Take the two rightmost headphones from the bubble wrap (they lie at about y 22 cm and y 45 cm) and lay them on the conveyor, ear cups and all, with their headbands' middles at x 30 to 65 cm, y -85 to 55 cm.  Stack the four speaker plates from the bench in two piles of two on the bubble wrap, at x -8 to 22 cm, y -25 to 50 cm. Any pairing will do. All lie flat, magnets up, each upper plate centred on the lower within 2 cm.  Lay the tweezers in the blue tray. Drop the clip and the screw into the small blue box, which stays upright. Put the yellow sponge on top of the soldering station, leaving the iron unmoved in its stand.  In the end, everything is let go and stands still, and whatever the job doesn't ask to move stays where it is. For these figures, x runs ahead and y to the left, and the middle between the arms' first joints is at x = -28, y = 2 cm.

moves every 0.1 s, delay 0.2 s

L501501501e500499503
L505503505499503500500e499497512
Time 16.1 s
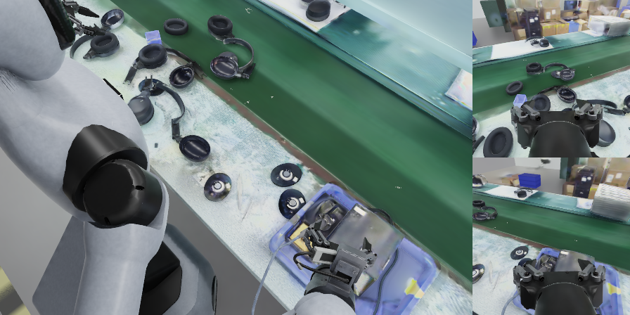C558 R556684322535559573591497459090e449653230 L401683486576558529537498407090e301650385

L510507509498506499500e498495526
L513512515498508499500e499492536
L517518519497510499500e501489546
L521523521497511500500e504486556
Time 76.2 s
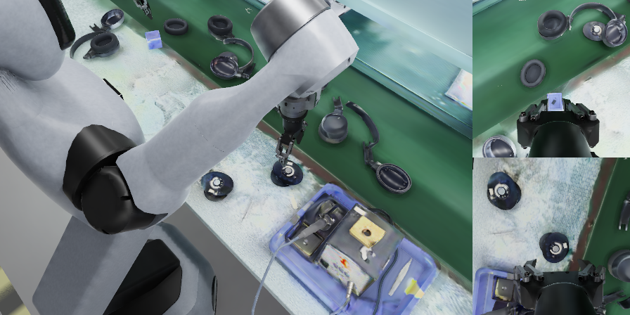C558 R539719390509599495552500586089e521576336 L425713537525597507525501403030e370589465

hold
hold
hold
hold
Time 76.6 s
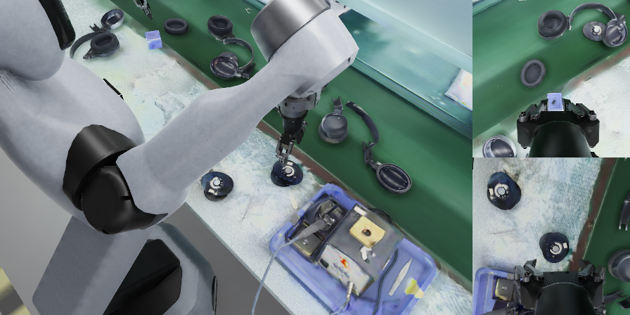C558 R539719390509599495552500586089e521576336 L425713537525597507525501403030e370589465

done
